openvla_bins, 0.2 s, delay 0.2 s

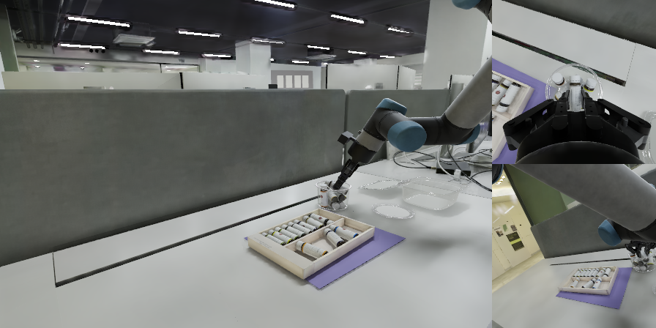R 314 66 932, -40 81 43, 50 -20 84, 22. Camera 361, -3 -97 -22

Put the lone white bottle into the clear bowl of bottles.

129 125 127 128 127 130 101
